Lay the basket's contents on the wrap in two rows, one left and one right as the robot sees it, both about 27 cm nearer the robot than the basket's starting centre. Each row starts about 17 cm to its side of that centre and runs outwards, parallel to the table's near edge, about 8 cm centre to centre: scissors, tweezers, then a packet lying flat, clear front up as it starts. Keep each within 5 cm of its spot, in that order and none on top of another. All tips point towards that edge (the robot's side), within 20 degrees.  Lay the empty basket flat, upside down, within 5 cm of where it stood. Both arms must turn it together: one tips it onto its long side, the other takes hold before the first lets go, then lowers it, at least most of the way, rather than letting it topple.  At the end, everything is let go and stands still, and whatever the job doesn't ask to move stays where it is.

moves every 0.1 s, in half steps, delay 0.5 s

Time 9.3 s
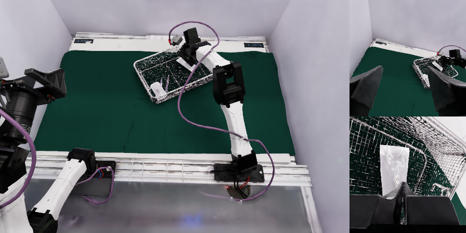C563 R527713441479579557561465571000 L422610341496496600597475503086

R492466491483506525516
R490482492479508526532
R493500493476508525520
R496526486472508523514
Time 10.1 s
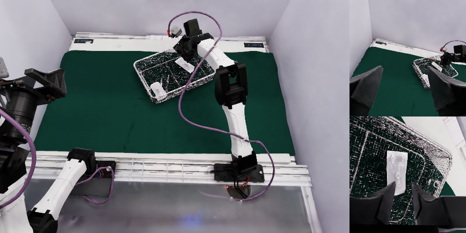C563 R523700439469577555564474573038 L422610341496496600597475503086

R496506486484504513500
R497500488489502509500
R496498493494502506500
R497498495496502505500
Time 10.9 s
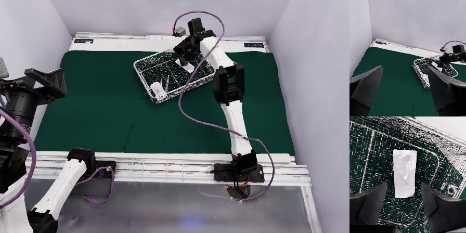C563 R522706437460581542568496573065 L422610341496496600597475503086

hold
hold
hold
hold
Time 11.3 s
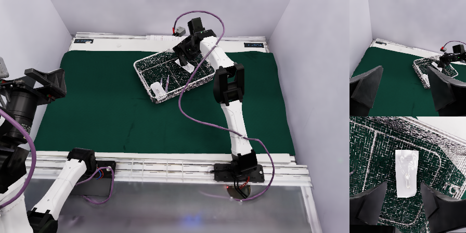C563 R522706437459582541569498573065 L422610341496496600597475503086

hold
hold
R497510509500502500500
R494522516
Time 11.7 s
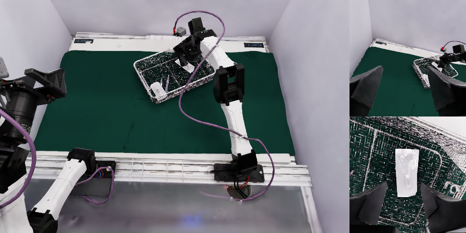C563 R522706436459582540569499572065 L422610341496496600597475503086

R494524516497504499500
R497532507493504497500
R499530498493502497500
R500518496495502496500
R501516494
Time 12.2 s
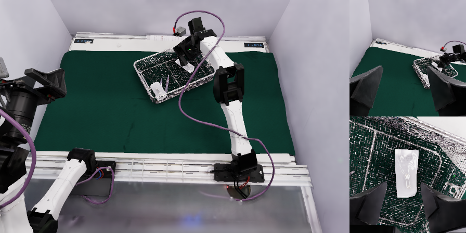C563 R522706438459581541569499572065 L422610341496496600597475503086

R501516497496502498500
R503520498
R503526498
R501526497495500496500
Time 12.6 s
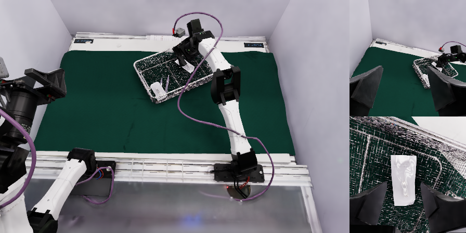C563 R521711440459582540570500571065 L422610341496496600597475503086

R500524496
R501522497
R502518492
R503514493
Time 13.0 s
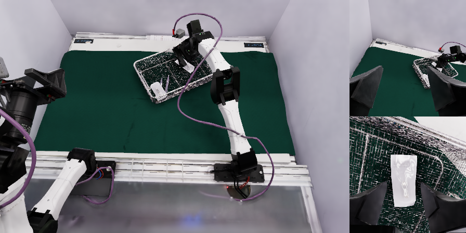C563 R521712440459582539570501571065 L422610341496496600597475503086

R502514492
R503514493
R500514493
R503514493
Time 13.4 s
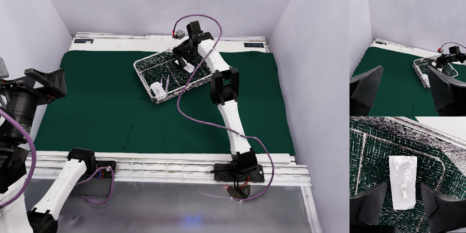C563 R521714440459583539570501571065 L422610341496496600597475503086

R503514493
R506514494
R506514494
R506514494
R506512494
R506512494
R506512494496502498465
R506512494496502498465
R505512492496500498475
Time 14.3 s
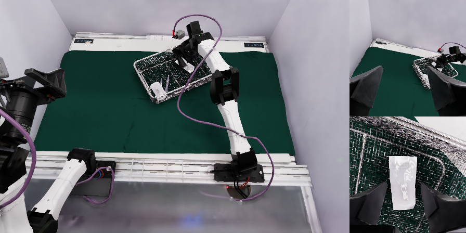C563 R521714440459583539570501571065 L422610341496496600597475503086

R503512491494500499485
R503512491494500499485
R503512491494500499485
R502496492496500498490
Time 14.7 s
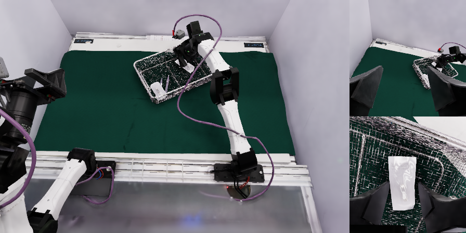C563 R521714441460582540570500571051 L422610341496496600597475503086

R501480490499500498490
R502458492503500501490
R503436491506500501490
R505410492509500503490
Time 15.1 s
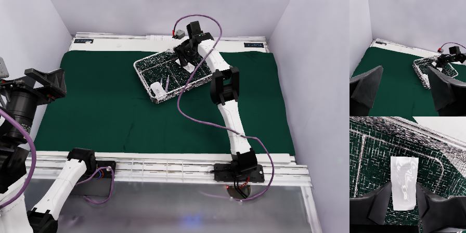C563 R521714441460582540570500571047 L422610341496496600597475503086

R501384497515500505490
R498386504518500505490
R495390510519500507490
R492400517522500507490
R493410519520500509490
R490414518520500509490
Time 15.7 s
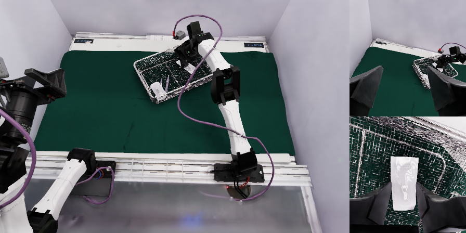C563 R522714438461584538571500571047 L422610341496496600597475503086

R491410523520500509490
R490412521520500509490
R490428518517500508490
R493454512510500505490
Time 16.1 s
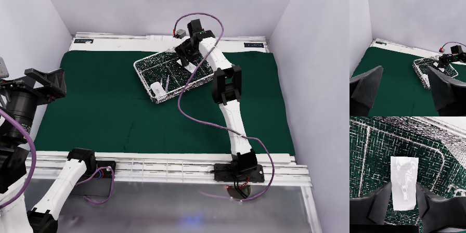C563 R523711437462584538571500571047 L422610341496496600597475503086

R494480509507500503490
R494504506
R497520502
R498520501
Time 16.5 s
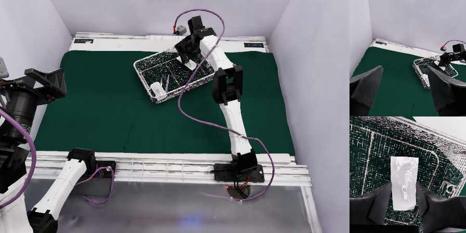C563 R522704438461582542571498571047 L422610341496496600597475503086

R500520500
R500520500
R499520498
R499520498
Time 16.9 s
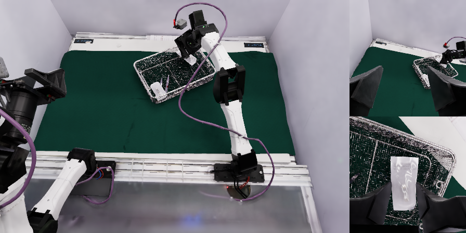C563 R522697440459579546571496570047 L422610341496496600597475503086

R501520497
R501520497
R500520496
R500520496
R500490496501500502490
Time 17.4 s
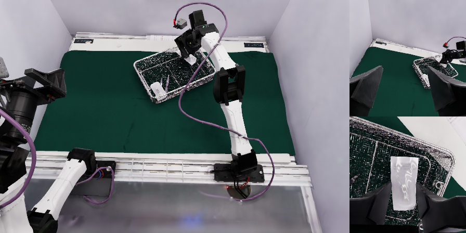C563 R522697440459578547571495570047 L422610341496496600597475503086

R501460497507498503490
R516414495513502506490
R530362495522506507490
R565338482522514507490
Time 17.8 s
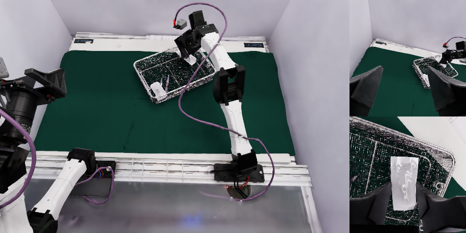C563 R522698440459579546571496570047 L422610341496496600597475503086

R556344490524512508490
R582352483522518507490
R583386477518518505490
R585420462508520502490
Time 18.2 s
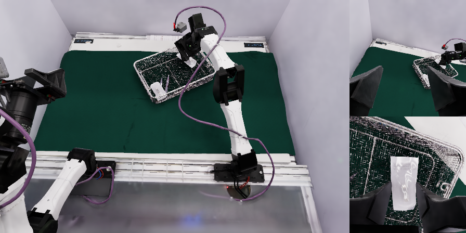C563 R522701438460580544571497570047 L422610341496496600597475503086

R584426457508520502490
R559428474511514502490
R559426469513516501490
R563428464513516501490
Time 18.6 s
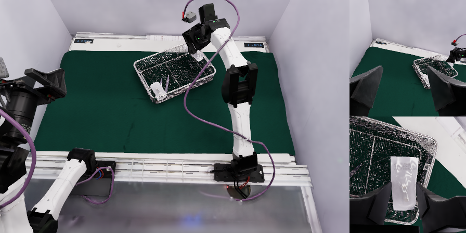C563 R532684436461576552576495565047 L422610341496496600597475503086

R574436449509520499490
R562436460512516500490
R563436461513518499490
R561444454513518499490
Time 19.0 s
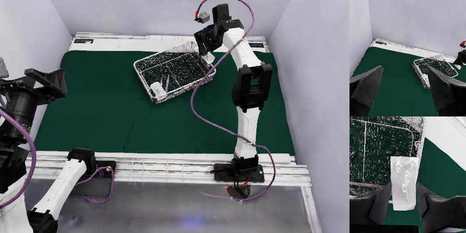C563 R543681429465577553581497558047 L422610341496496600597475503086

R569454441511520498490
R555454452511516498490
R559452455512518497490
R557460451512518497490
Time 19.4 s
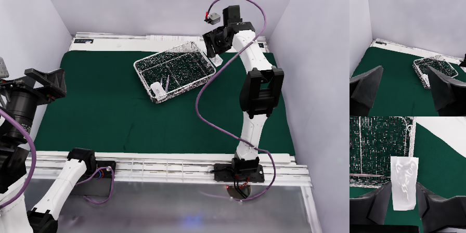C563 R552677422469577555585497552047 L422610341496496600597475503086

R562474434509520496490
R551472446509516496490
R550470448512518497490
R549474447512518497490
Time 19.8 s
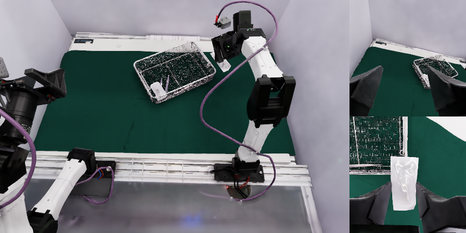C563 R560675413473578557589498546047 L422610341496496600597475503086

R552488430508520497490
R545484445508518497490
R543486448509518496490
R541494445509518496490
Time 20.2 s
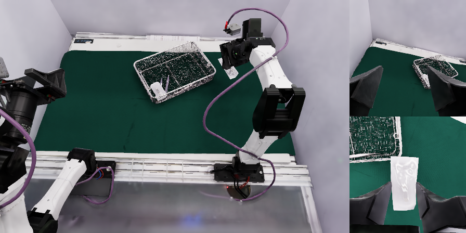C563 R567675404477578559592498539047 L422610341496496600597475503086

R545508430507520496490
R538500444507518496490
R536498448508518495490
R533506448509518496490
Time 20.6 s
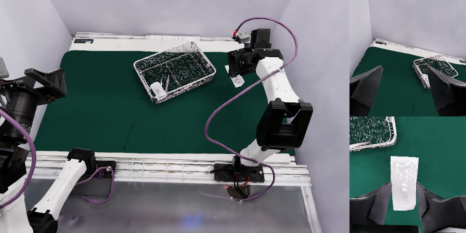C563 R573676394481577560595498532047 L422610341496496600597475503086

R537522433507520496490
R533514445507516496490
R531512452507516496490
R528518451507516496490
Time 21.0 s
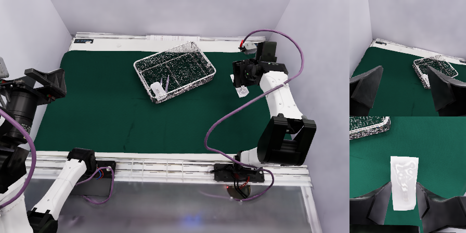C563 R578680383486578561597498524047 L422610341496496600597475503086

R528534437505520497490
R526524448504516495490
R523524454506516494490
R522530457506516494490
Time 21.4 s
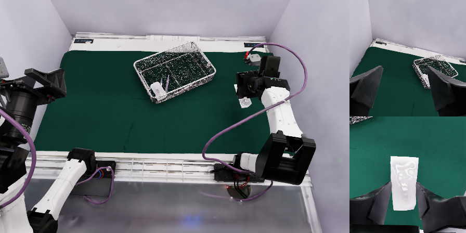C563 R582685373490578562598498517047 L422610341496496600597475503086

R524548442504520495490
R522536453502518496490
R520538468502516496490
R517542482500512496490
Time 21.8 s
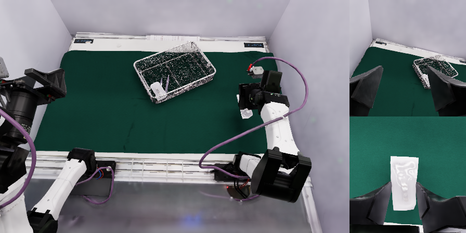C563 R584691364494577563599499510047 L422610341496496600597475503086

R516554480496510498490
R515540486496510498490
R516528499498508497490
R514522507500506496490
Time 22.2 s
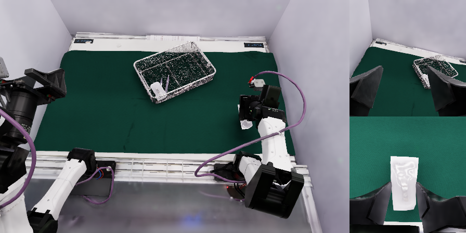C563 R585698355499577563600499503047 L422610341496496600597475503086

R514526507498504497490
R512524504
R512514507500504496490
R512508507
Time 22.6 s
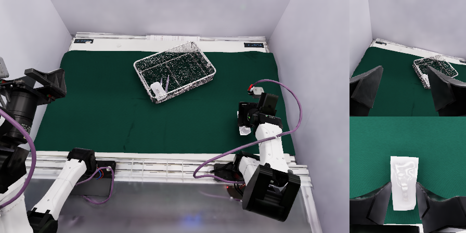C563 R586706351500579561600500500047 L422610341496496600597475503086

R512508507500502496490
R513512506
R512516504498502497490
R511514502
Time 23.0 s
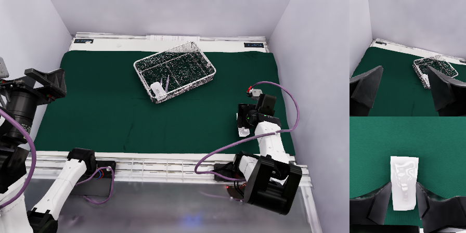C563 R586711351500581558600501499047 L422610341496496600597475503086

R511506502
R509498503
R509496503501502494490
R510496501
